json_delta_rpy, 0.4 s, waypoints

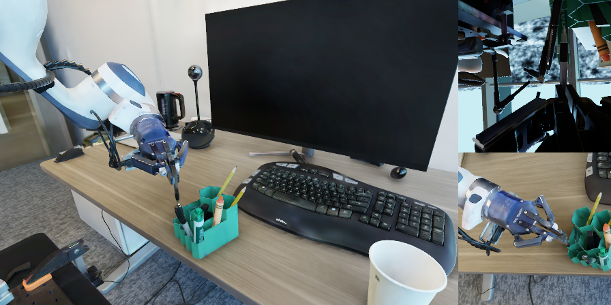R 519 43 158, -31 -88 -37, 94 -35 4, 7. Camera 258 -332 388, 70 60 -38, 64 -77 -4

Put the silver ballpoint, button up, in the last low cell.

{"arm": {"position": {"x": 0.3, "y": 8.0, "z": -16.6}, "rotation": {"roll": -1.1, "pitch": -1.6, "yaw": -6.1}, "grip": 0.00}}
